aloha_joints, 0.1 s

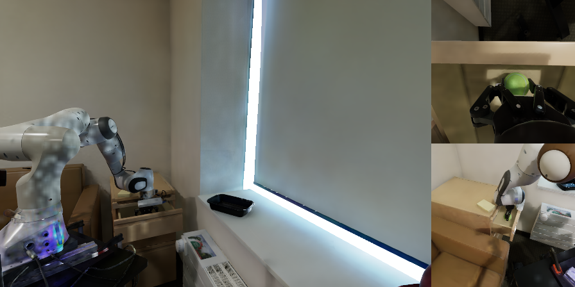R joints 31 74 -17 -84 39 152 -64, 616 149 -155, 0 0 -100, -80 60 0, 66. Camera -364 -818 519, 88 45 -13, 46 -89 2
[0.547, 1.297, -0.301, -1.469, 0.687, 2.659, -1.122, 0.74]

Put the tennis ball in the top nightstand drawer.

[0.548, 1.289, -0.300, -1.481, 0.688, 2.662, -1.126, 1.00]
